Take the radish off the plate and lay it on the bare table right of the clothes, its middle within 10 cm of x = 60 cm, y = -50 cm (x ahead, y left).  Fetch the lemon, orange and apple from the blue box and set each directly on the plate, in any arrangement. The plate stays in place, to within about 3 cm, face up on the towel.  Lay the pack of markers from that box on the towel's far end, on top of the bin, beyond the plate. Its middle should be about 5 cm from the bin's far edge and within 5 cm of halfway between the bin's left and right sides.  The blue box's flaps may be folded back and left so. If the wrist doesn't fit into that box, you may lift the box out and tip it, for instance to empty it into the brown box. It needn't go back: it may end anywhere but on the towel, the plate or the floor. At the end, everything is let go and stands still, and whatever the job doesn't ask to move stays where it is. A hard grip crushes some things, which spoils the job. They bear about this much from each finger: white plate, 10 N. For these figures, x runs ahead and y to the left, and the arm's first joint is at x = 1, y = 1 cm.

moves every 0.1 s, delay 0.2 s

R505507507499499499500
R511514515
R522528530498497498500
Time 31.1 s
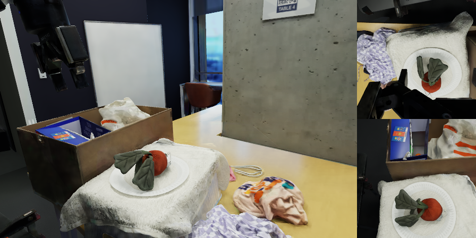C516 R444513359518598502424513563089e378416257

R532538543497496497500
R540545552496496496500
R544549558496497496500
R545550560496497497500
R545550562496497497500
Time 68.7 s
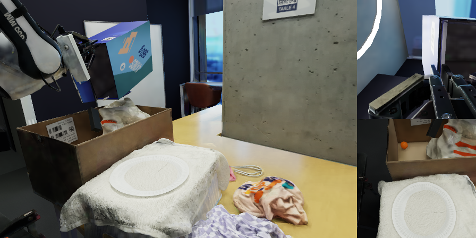C516 R423481457544465583513594533011e396427311

R478515472502494499490
R480514475501494499490e489494491
R481513477500494499490e489494491
R484512481500494500490
R486511483499495500490
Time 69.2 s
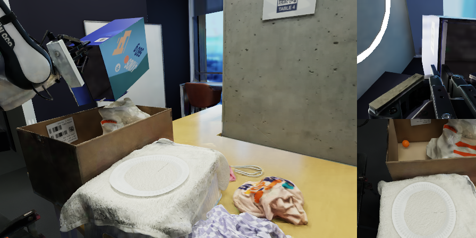C516 R420483451542460581516591537011e394426310

R490511486499495501490
R491511488498496501490
R492511489498496501490
R491512490498496501490
R491512490498496501490
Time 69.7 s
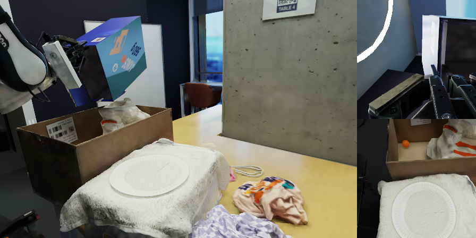C516 R418482449541458581516591539011e392426309

R492510491498496501490
R494506494499497500490
R497501497
hold
hold
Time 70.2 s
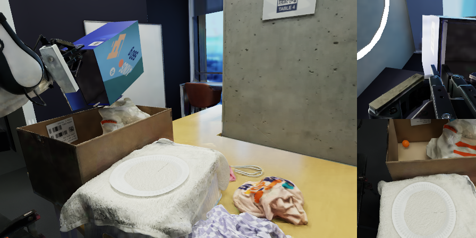C516 R416486446539460583514592537011e392425308

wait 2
R500501502
R500501502
R500501502
R500501502
R500501502
R500501502
R497496500495503504490
R494491499490505507490
R488481496480511514490
R482469492472515519490
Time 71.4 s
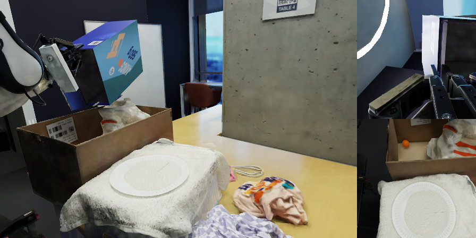C516 R416485446539461583513592537011e391424306

R475460488468517522490
R470456486467516523490
R470463486468514523490
R475477492475509517490
R474483495475508518490
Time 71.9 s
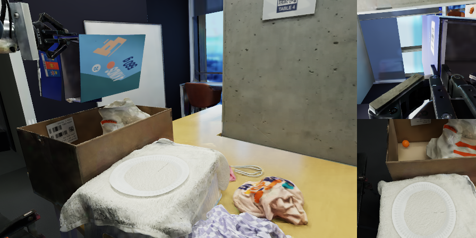C516 R411475442563502577493600503011e388417290

R474491496478513525490
R471492495480518532490
R467489494484523536490
R464491495486525537490
R462497497486526539490
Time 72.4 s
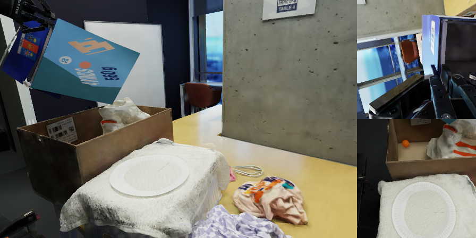C516 R405468435571543556459590483011e386416285

R462500499487527540490
R462501501487527541490
R462500503488527541490
R460500506489528542490
R461500509489529542490
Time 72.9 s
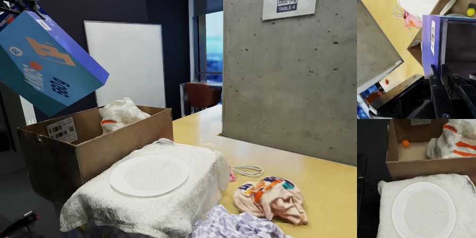C516 R395466426555581521418557496011e385419295

R461500513496533537490
R460501517501536532490
R456503521507541525490
R453503521510544519490
R451503522512547516490
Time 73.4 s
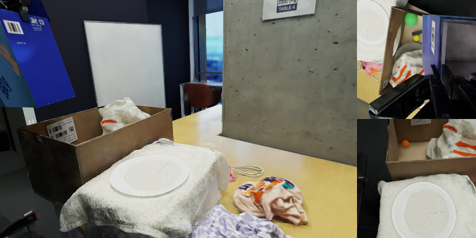C516 R383467424518598498407518533011e387426310

R449504526514548515490
R449507526514548514490
R450509524514548514490
R453510522514549513490
R455509520514549513490
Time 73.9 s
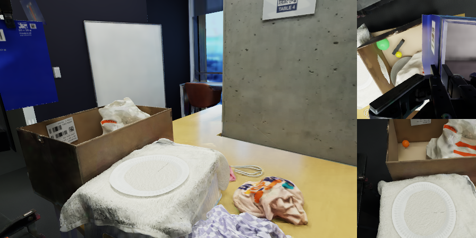C516 R367470431504600506443497582011e386427312

R451512523514548512490
R448516526513546511490
R446521532513545509490
R445526538513545508490
R448534541512542507490
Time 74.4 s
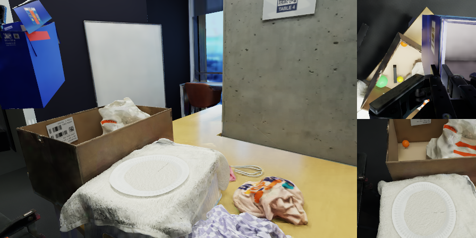C516 R350476439501598520503480598011e382427311

R453539542511540508490
R466549537505527507490
R477556532500516508490
R488563527496507508490
R494568524494504508490
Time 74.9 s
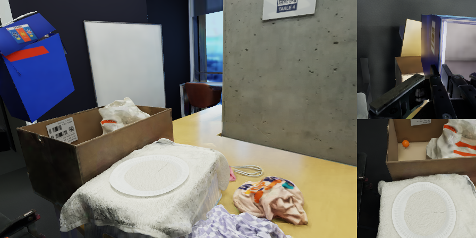C516 R333493447508596526549474583011e374433318

R494570521493502510490e495533531
R492571519493502511490e496536531
R491571518493500511490
R490571518493499510490
R489564517493499509490
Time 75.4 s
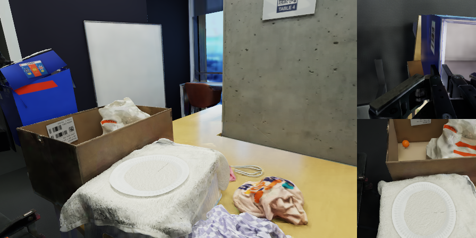C516 R334522450504599513555486582011e373444328

R490557518494499509490
R491542518496499507490
R491530517496499506490
R491520515497499505490
R491515512496499505490
